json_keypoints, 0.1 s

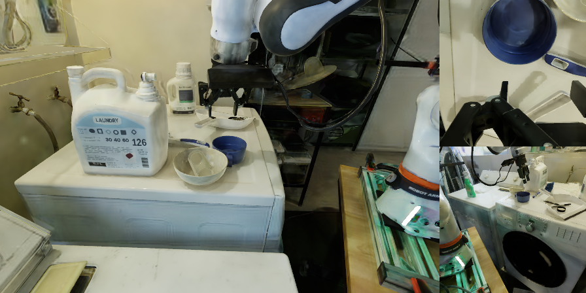R 560 147 266, 16 -27 -95, 82 57 -2, 71. Camera 323 689 479, 36 -80 -48, -90 -42 3
{"arm": {"points": [540.3, 179.3, 379.7, 522.7, 121.0, 266.6, 597.5, 173.5, 264.8]}}

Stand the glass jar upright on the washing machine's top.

{"arm": {"points": [501.5, 272.2, 366.3, 503.1, 198.5, 261.2, 573.9, 256.9, 261.3]}}
